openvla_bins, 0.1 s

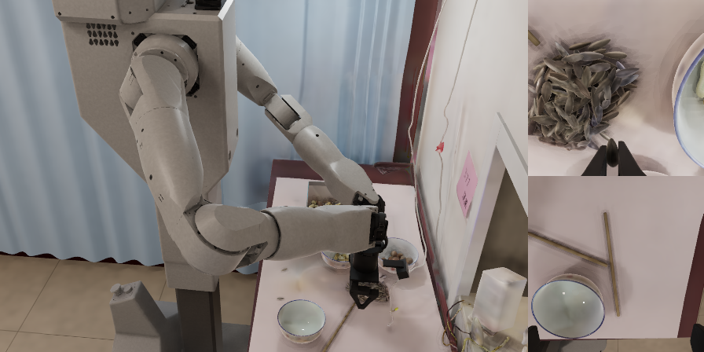R 239 286 1405, 0 82 57, -13 56 -81, 89. L 305 262 1762, -2 82 57, -32 -54 77, 7. Base. Head 0 62. Camera 1314, 0 -83 -56

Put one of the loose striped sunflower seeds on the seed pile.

128 128 128 128 128 128 252 132 137 125 128 133 131 17 128 128 128 128 128
